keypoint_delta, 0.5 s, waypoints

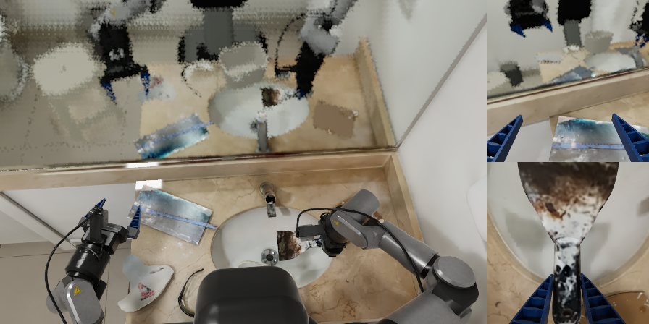R 244 1208 344, -12 99 0, -8 -1 100, 31. L -360 1043 404, 20 26 95, 98 1 -21, 101. Camera 1259, -1 89 46, 100 1 0

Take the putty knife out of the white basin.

R548497373497499530504500468
